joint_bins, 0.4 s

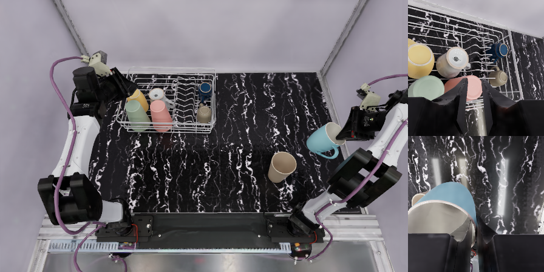R joints -42 94 96 -86 -31 -36, 253 -440 221, 43 32 -85, 0 -94 -35, 6. L joints 6 80 69 -13 25 -22, 421 272 281, 88 -32 -35, -11 -86 50, 21. Camera -174 12 952, 50 1 -86, 0 -100 -1

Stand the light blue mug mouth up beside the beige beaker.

130 102 97 159 153 130 0 137 136 116 147 122 155 61
